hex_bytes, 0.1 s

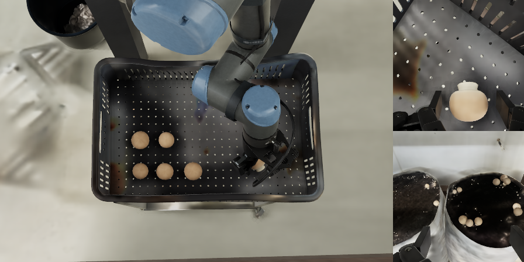R 298 520 1004, -4 54 84, 100 1 4, 88. L 138 1231 148, 7 96 -28, -79 -11 -60, 64. Camera 1892, -1 98 19, 100 1 0

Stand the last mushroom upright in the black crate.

8008008008008008000007FA7FF80B80080080044D
